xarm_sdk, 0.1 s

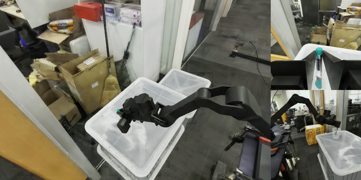R 636 111 159, 92 15 -37, 16 -99 0, 12. Camera 306 399 729, 44 -56 -70, -82 -57 -5
arm.set_servo_cartesian([636.2, 110.6, 158.8, 179.4, -68.5, 9.9])
arm.set_gripper_position(123)

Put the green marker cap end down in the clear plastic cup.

arm.set_servo_cartesian([634.7, 110.0, 129.8, 179.7, -68.7, 9.7])
arm.set_gripper_position(67)
